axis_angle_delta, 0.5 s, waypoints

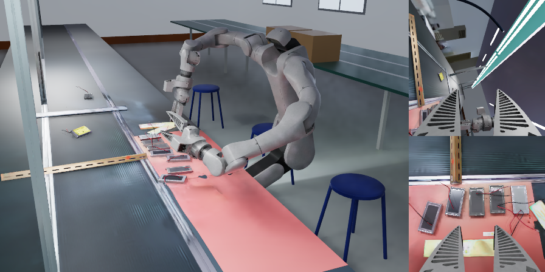R 403 -311 138, 26 0 -97, 0 -100 0, 70. L 555 120 282, 34 -91 23, -29 13 95, 77. Camera 965 1688 815, -32 -88 -34, -94 34 0

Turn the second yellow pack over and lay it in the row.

done
